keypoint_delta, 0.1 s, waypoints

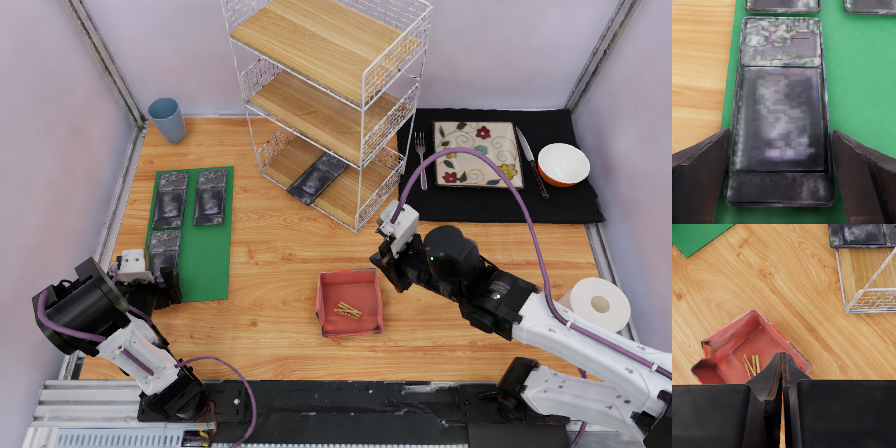R 53 762 376, -71 40 58, 63 0 78, 0. L -416 947 429, -6 31 95, 100 0 7, 75. Camera 971, -2 86 51, 100 2 0

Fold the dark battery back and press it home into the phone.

R499500501501501499501501499 L502501498512503500488506498
